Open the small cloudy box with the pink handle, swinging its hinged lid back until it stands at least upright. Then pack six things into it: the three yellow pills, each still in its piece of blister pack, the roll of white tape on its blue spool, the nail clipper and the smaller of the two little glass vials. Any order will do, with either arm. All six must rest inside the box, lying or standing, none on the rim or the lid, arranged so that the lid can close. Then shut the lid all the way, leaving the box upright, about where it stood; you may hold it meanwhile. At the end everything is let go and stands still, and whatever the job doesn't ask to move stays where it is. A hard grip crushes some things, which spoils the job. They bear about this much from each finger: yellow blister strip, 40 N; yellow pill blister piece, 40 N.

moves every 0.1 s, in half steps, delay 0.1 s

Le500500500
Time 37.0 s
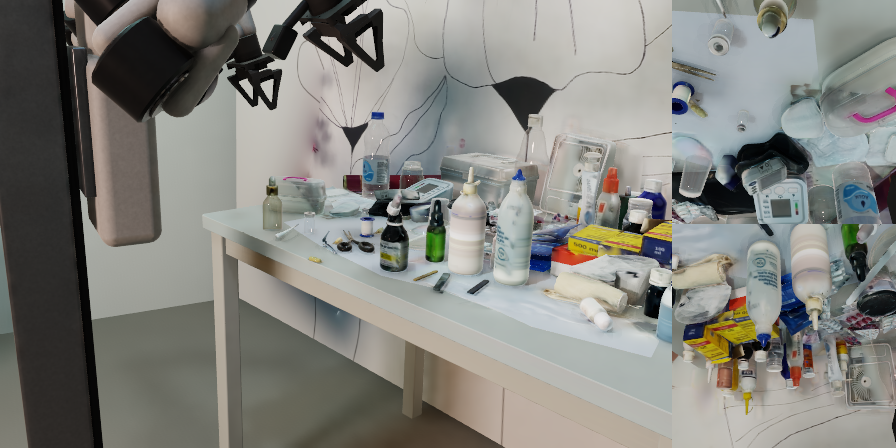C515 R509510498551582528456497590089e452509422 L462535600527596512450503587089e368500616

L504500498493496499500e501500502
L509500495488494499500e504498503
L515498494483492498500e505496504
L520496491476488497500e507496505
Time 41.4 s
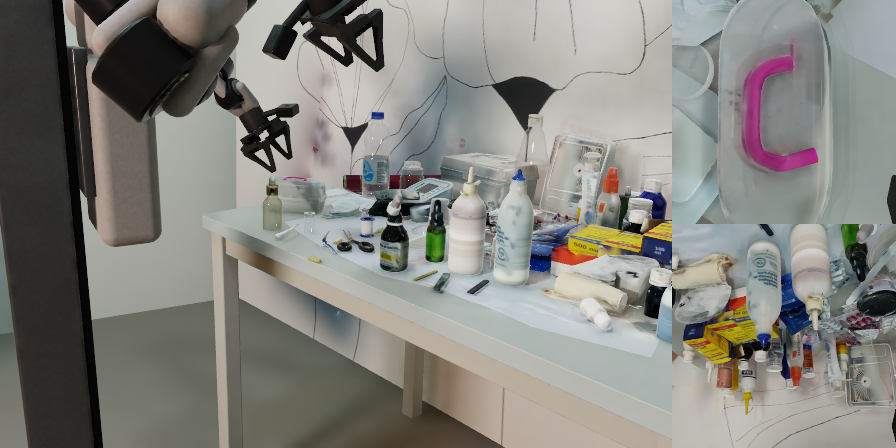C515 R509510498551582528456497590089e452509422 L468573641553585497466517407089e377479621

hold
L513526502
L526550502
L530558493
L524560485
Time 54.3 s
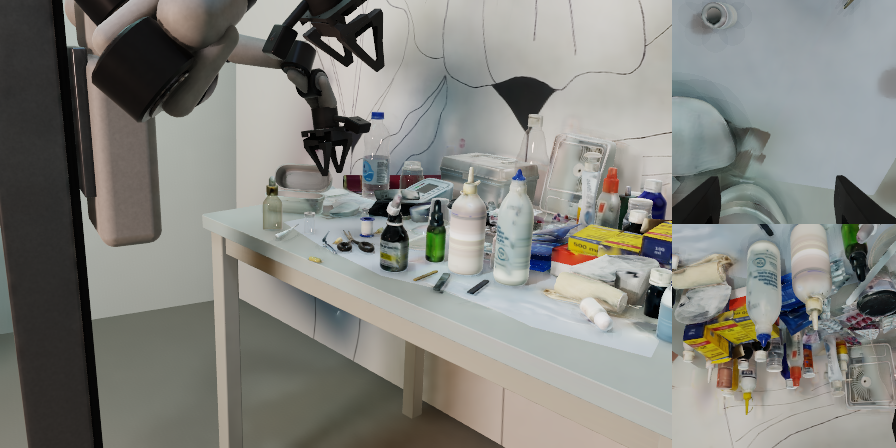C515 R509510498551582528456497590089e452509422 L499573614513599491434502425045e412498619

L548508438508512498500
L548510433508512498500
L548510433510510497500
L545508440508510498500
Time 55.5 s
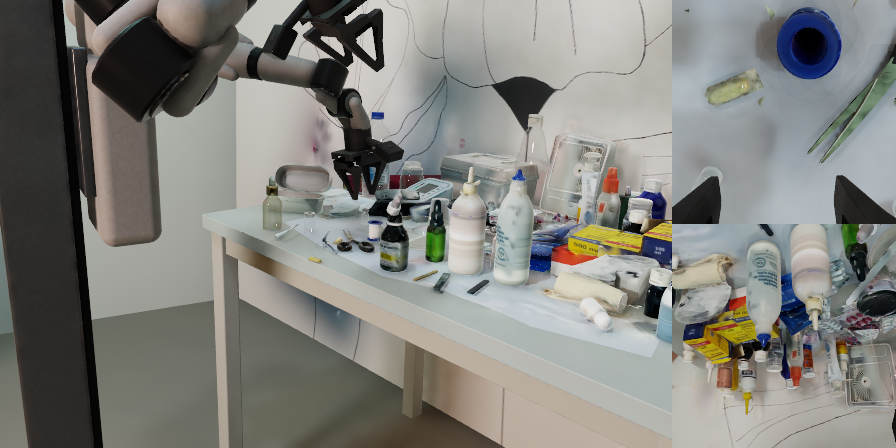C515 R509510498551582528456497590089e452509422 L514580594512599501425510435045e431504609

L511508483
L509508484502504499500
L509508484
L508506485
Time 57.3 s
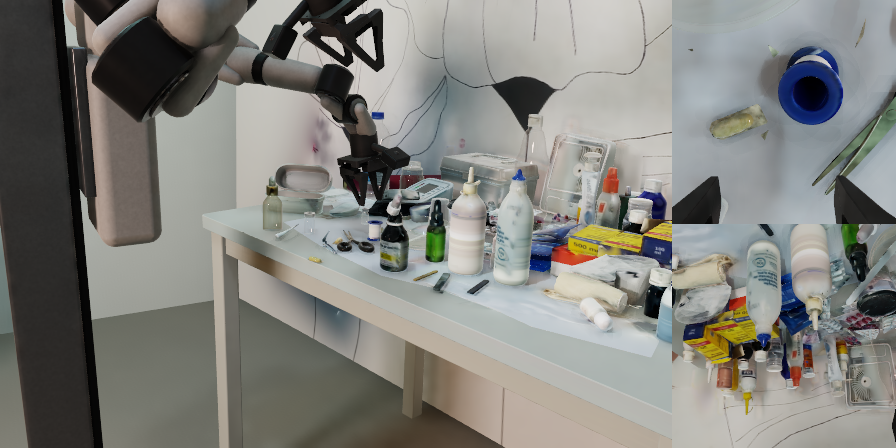C515 R509510498551582528456497590089e452509422 L518584588514599503424512436045e435508605

L510550460
L507544483
L502536492
L502518499500502500494
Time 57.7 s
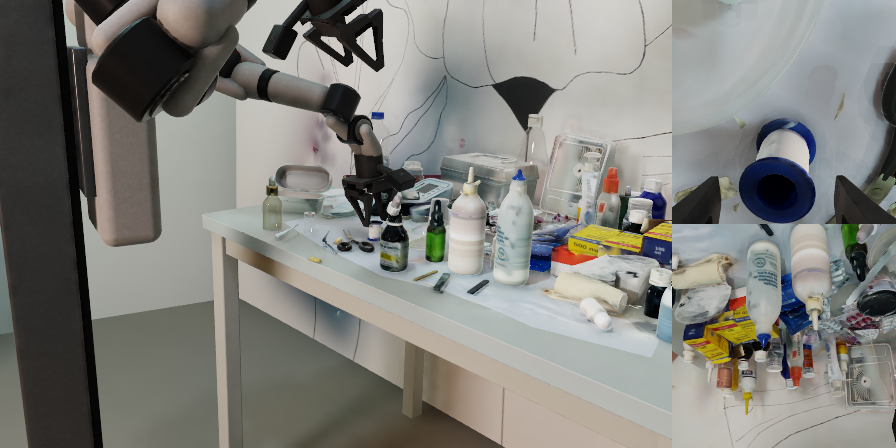C515 R509510498551582528456497590089e452509422 L519593584513599503424512436045e438513601

L502506499500502500494
L504498498500502500489
L503498501500502500489
L503500501500502500489
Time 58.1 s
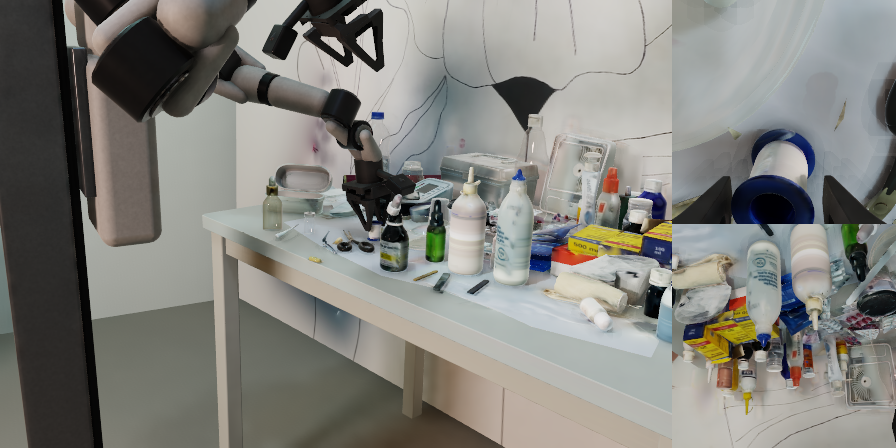C515 R509510498551582528456497590089e452509422 L519594583513599503423511437030e438514600

L500500500500500500493
L500486500500500500494
L500472500500500500495
L483456527500512500494
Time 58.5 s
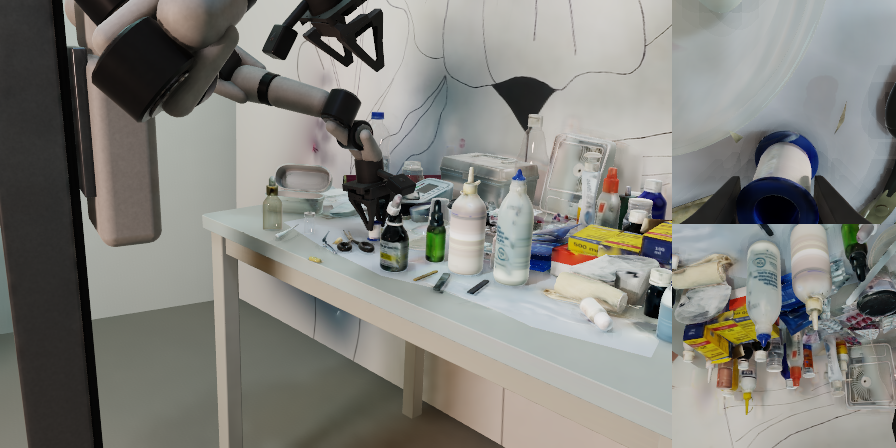C515 R509510498551582528456497590089e452509422 L520593583513599502423512438029e437513601

L462448557502524499505
L451466583504526498500
L450484584503526501500
L457496559501520502500
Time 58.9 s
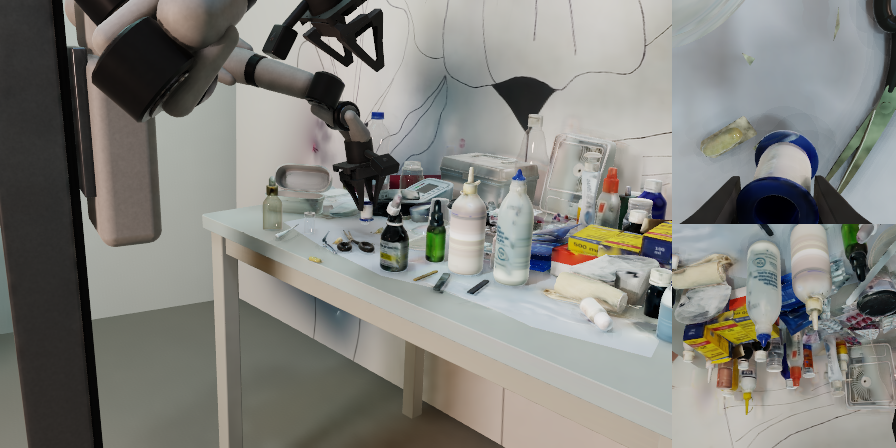C515 R509510498551582528456497590089e452509422 L513586594515599500412514454029e428504611

L460492556503520501500
L461488559502526499500
L464490556502520499500
L462490564504520498500
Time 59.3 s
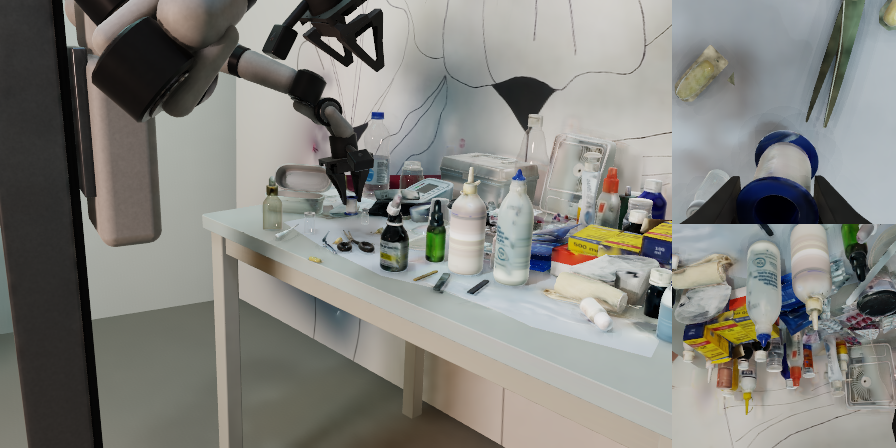C515 R509510498551582528456497590089e452509422 L506585603516599498406514468029e419498616

L459488558502526499500
L464486556504520498500
L462484561504520500500
L461482559502526499500
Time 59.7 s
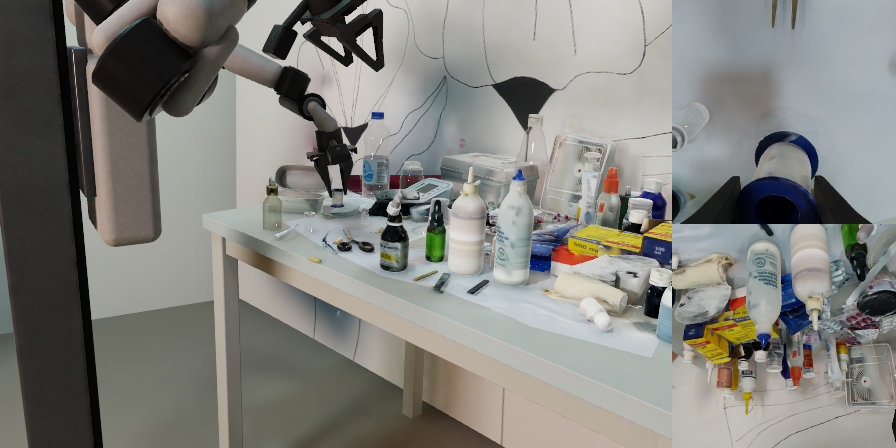C515 R509510498551582528456497590089e452509422 L499583612517598495402516486029e410493619

L467482556502520499500
L463482567504518498500
L461480562504526498500
L465482557504520498500
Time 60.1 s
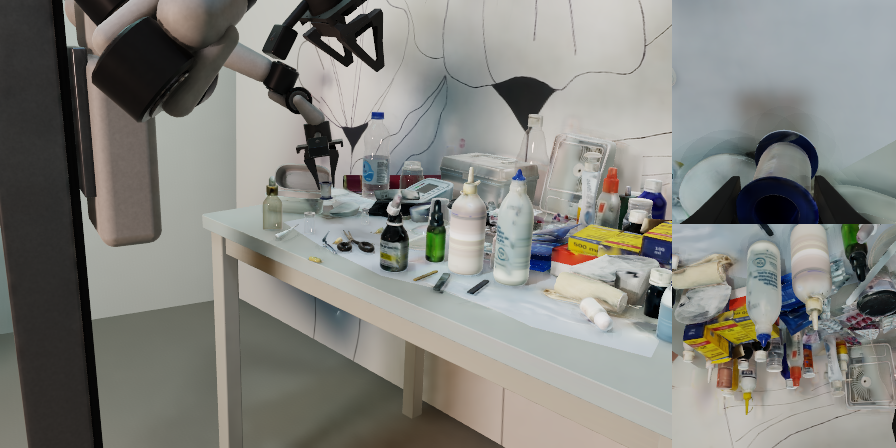C515 R509510498551582528456497590089e452509422 L492581621516598492401517504029e405489621

L469480557504516498500
L475480550503520496500
L475482550503518496500
L478486539503510496500
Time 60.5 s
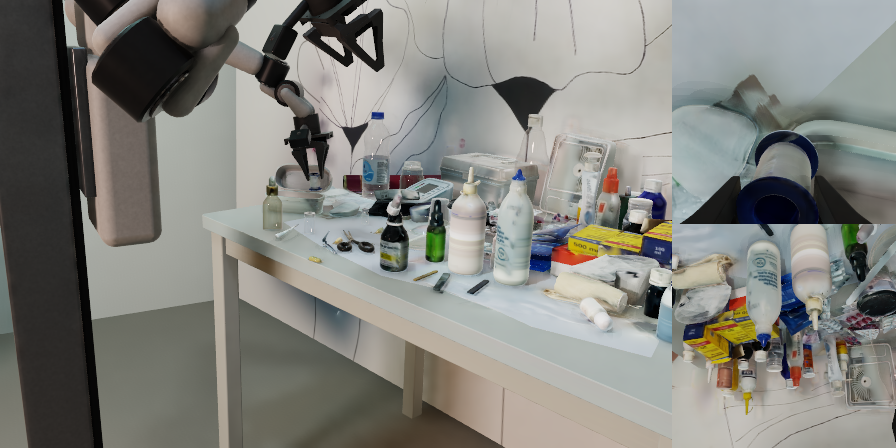C515 R509510498551582528456497590089e452509422 L486578631516598492403518518029e401486621

L486496528501510497500
L488504525499510498500
L490508524502508499500
L491510509499508498500
